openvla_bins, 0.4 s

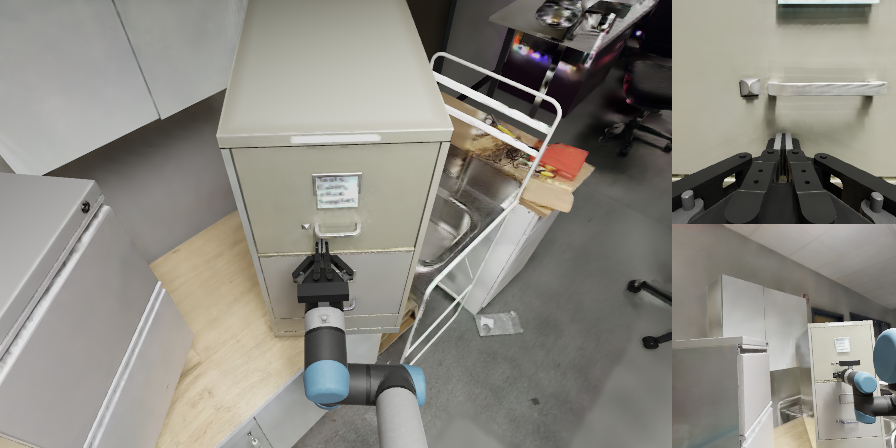R -30 52 858, -5 -77 63, 100 -4 3, 1. Camera 1177, 0 -63 -77

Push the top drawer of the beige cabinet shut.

128 129 128 128 128 128 123
